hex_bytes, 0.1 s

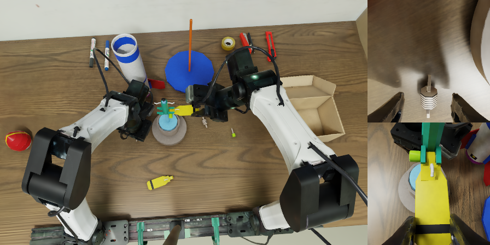R 30 650 278, -71 70 3, -5 -10 99, 29. L -164 811 252, 0 100 0, 93 0 -37, 38. Camera 835, 0 94 34, 100 0 0

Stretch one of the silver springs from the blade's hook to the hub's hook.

800800800800800800D0D80380281B8008008009A0
